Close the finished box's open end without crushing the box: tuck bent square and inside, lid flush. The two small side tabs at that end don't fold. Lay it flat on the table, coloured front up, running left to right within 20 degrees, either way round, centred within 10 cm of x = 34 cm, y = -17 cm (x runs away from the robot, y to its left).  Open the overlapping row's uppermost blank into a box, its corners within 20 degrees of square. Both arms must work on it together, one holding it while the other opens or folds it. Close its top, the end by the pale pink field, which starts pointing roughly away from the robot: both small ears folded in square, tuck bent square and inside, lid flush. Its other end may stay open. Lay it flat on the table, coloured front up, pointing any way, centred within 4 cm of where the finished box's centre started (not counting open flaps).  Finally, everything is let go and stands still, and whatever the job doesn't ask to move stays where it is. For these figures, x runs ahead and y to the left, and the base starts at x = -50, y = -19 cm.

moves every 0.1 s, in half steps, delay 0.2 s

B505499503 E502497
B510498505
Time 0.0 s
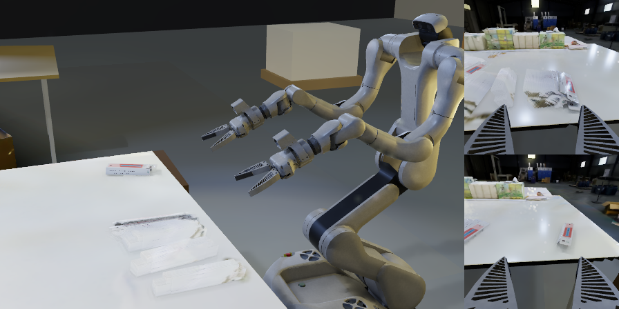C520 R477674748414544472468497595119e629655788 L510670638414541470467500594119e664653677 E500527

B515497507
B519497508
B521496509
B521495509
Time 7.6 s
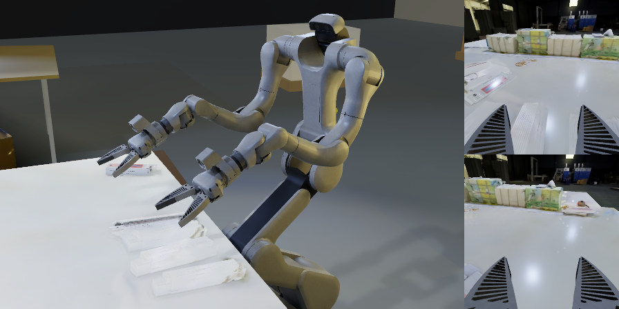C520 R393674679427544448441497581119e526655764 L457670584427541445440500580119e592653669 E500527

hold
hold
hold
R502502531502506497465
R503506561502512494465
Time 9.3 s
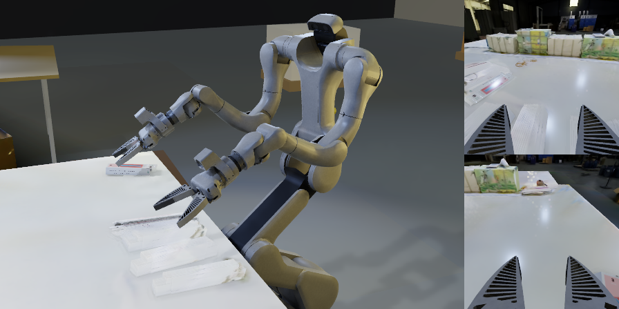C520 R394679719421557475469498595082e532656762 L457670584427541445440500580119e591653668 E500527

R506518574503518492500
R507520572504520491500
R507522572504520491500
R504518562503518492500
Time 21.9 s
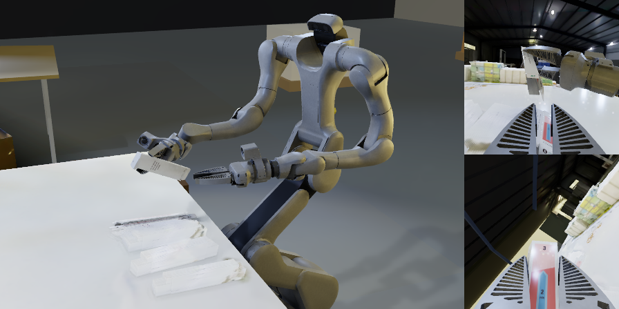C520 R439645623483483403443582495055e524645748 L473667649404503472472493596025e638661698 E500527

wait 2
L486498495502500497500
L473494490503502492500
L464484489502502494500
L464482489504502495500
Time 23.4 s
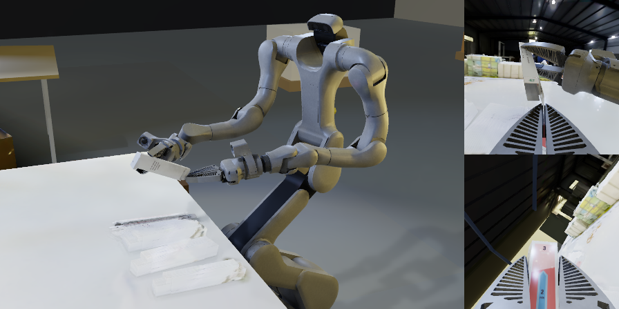C520 R438646623483483403443582495055e524646748 L466666647404510475474492596002e631662693 E500527

L494496501480536498499
L496496499480536498499
L495496496478534496499
L495494496478534496499
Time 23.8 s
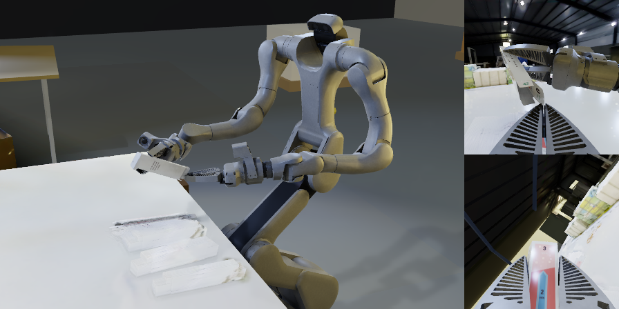C520 R438646623483483403443582495055e524646748 L465666648400509497497505600002e632659678 E500527

L494494495480536498499
L494494495480536498499
L492492494478534499499
L492492494478534499499
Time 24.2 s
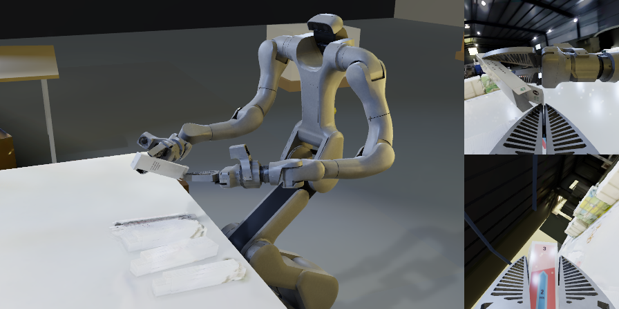C520 R438646623483483403443582495055e524646748 L465666649403512520522519596002e628653663 E500527

L491490491480534498499
L494492491487520498499
L496492492494506501499
L499494494499500502514
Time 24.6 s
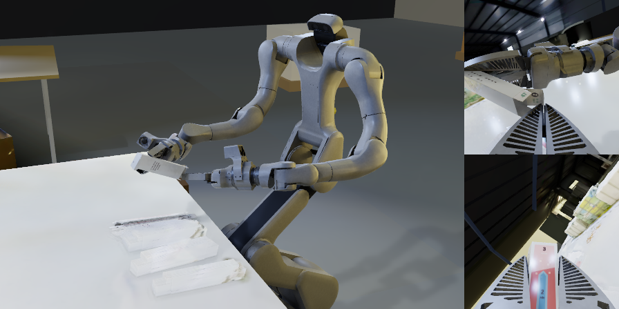C520 R438646623483483403443582495055e524646748 L464665649410518540544531585002e618645650 E500527

L500498497500500500511
L501498498500500500508
hold
hold
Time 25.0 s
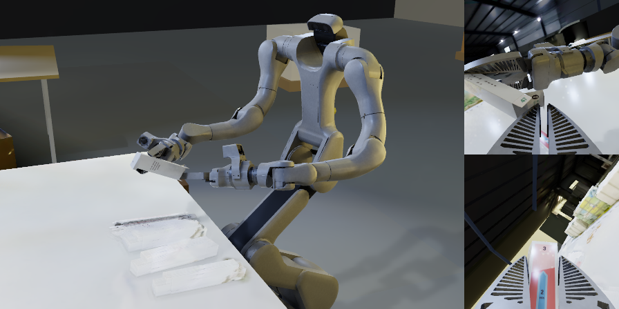C520 R438646623483483403443582495055e524646748 L463664648411518541545532584011e617644649 E500527

hold
L506502502507488500511
L509506504513476502511
L511516513514478501506
L509518514517476500500
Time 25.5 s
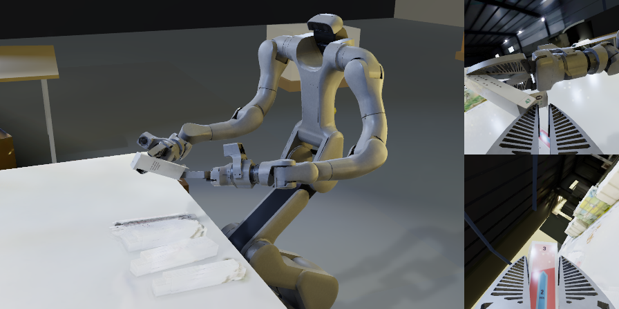C520 R438646623483483403443582495055e524646748 L463663647408516536539531587018e619646651 E500527

L505510506519470501500
L507514510522468501500
L507516510522466501500
L507516510520464500500
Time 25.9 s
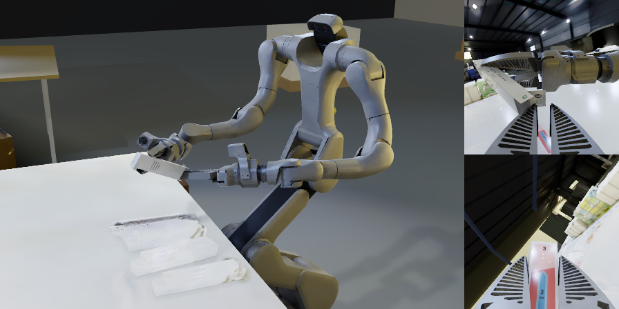C520 R438646623483483403443582495055e524646748 L464663648402511519521520596021e627652662 E500527

L506514512520466500500
L506512512513482499500
L504510508504494501500
L503506500
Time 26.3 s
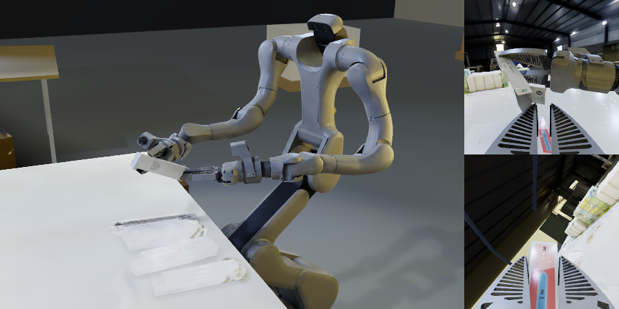C520 R438646623483483403443582495055e524646748 L464664649400509498498507600021e632658676 E500527

L503506500
L500506500
L500506500
L500504500
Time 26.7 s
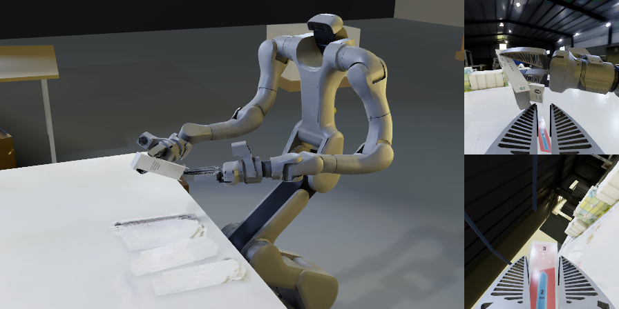C520 R438646623483483403443582495054e524646748 L465665649400508496497505600021e632659678 E500527

hold
hold
L516466509503496500500
L530432517506492499500
L508444530510486500479
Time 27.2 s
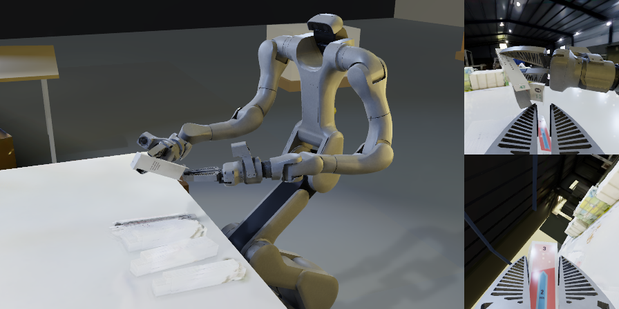C520 R438646623483483403443582495054e524646748 L465664649400508496496506600021e632659679 E500527

L482474541513482502479
L460476518512486501500
L451468486507490500500
L470470473502494501500
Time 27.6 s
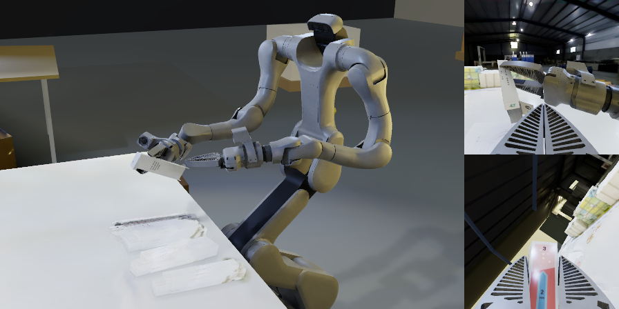C520 R438646623483483403443582495054e524646748 L464656655401509486486499599000e632661686 E500527

L499488477
L518504479
L522508486
L521506485
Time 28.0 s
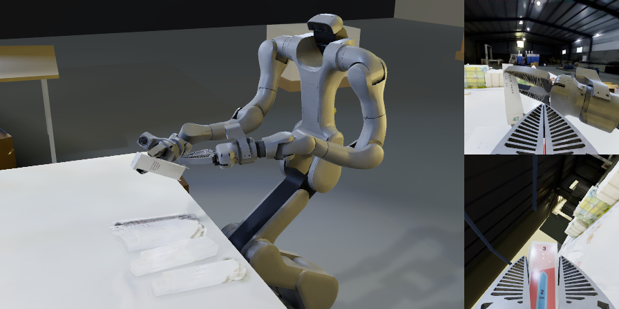C520 R438646623483483403443582495054e524646748 L461652650402509482482498598000e626662686 E500527

L517504483
L520516497
L522530514
L505548514
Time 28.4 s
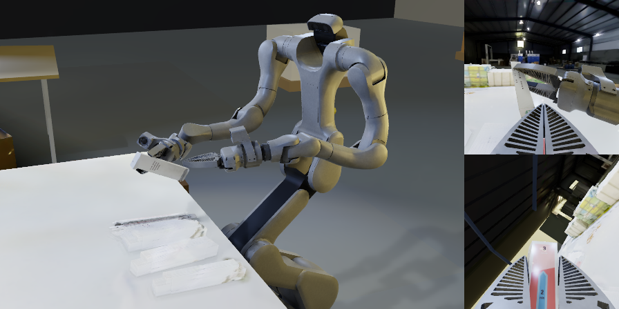C520 R438646623483483403443582495054e524646748 L465654647402509482482498598000e630662686 E500527

L488558506503498500500
L487534498
L494506491
L497492480
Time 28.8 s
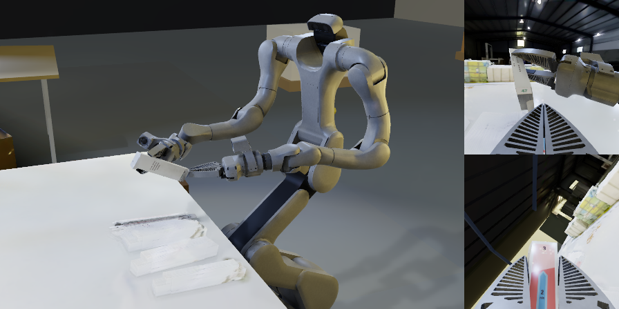C520 R438646623483483403443582495054e524646748 L465663649402510482482497598000e632662688 E500527

L500492470
L497490470
L494488474
L493488480
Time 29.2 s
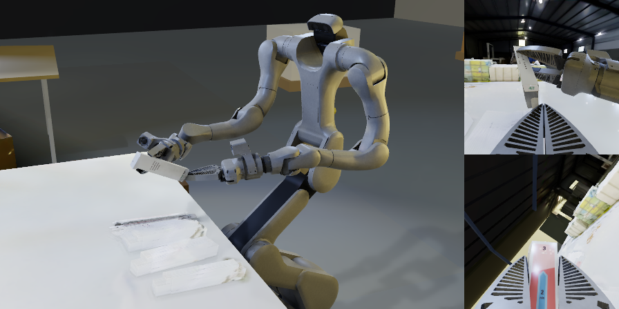C520 R438646623483483403443582495054e524646748 L465664645402510481481497598000e631662687 E500527

L491490481
L491490486
L490490490
L494492495
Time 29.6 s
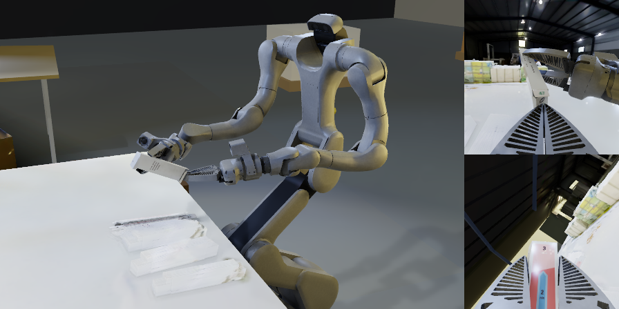C520 R438646623483483403443582495054e524646748 L464663640402509481481497598000e629662685 E500527

L497494498
L515496503
L528496506
L530500510
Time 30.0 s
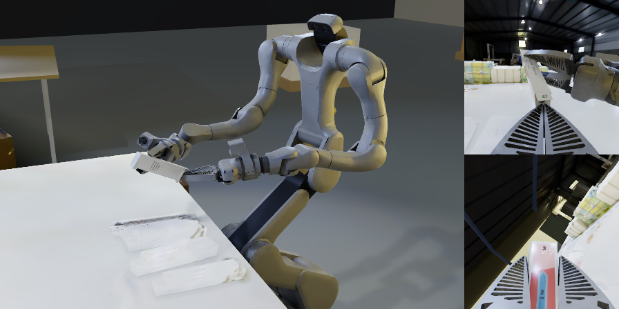C520 R438646623483483403443582495054e524646748 L463662639402509481481497598000e629661684 E500527

L526500509
L521498508
L518496506
L515494506
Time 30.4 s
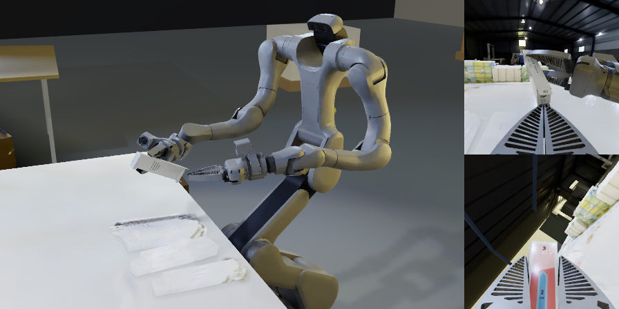C520 R438646623483483403443582495054e524646748 L469662640402510481481497598000e633661686 E500527

L515494506
L515496506
L514496505
L508494506
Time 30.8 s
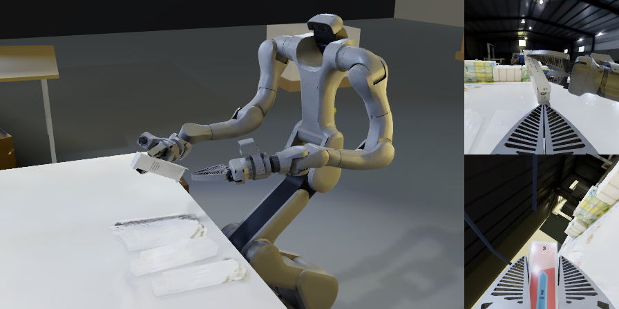C520 R438646623483483403443582495054e524646748 L472662641402510481481497598000e636660687 E500527

L502494504
L500494503
L500494503
L500494503
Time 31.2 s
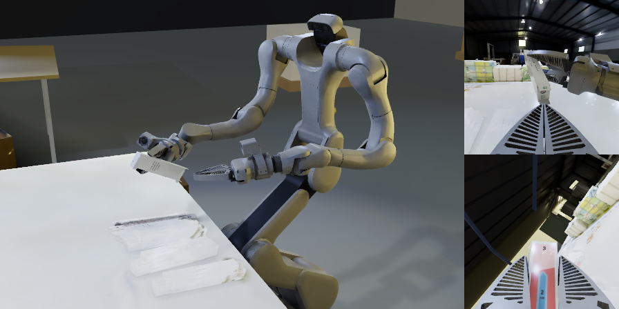C520 R438646623483483403443582495054e524646748 L473662641402510481481497598000e638660688 E500527

L500494503
L500496500
hold
hold
hold
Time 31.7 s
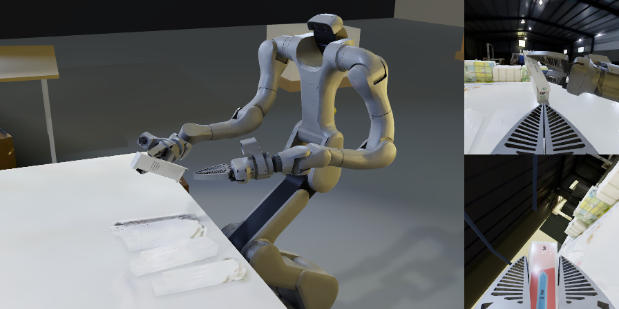C520 R438646623483483403443582495054e523646748 L473662641402509481481497598000e638660687 E500527

R495518511509494511500 L506494492487506501530
R490536525519486521500 L510488483473514500530
R481544533526484526500 L512488477466516500521
R480542535526486529500 L510488475464514499500
R480542535526486529500 L510488475464514499500
R479544536526486526500 L510488475466516500500
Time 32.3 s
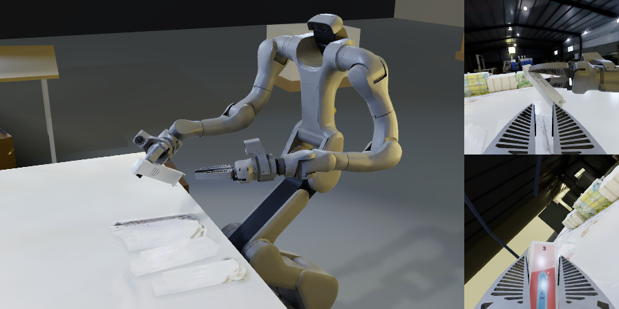C520 R437652627494493400432574499054e515645753 L475659639401506489490513599029e641657680 E500527

R476542537526486526500 L510488475464516501500
R476542537524486528500 L512488474463516500500
R474540536524486528500 L512488474464516499500
R474538536524486528500 L512486474464514499500
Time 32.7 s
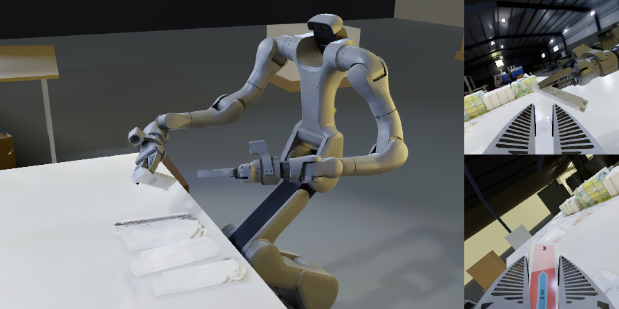C520 R435662634505511401420559503054e504641758 L478657635400504499501536593029e642652670 E500527

R474534536523486529500 L510486475464514499500
R474534536522486528500 L510488475466516500500
R475536534523486526500 L510486473464516501500
R475536534524486528500 L511486471463516500500
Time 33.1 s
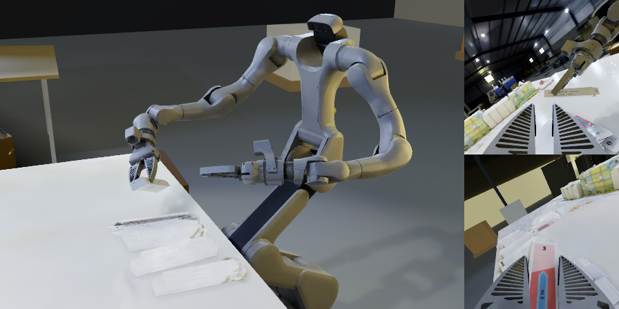C520 R432671641512530405409542502054e496636760 L481655632401506509511557581029e642647661 E500527

R475534534524486528500 L510486473464514499500
R475534534523486526500 L510484473466514500500
R475534534522486528500 L506490482477508501500
R476534532523484529500 L500496490490502500500
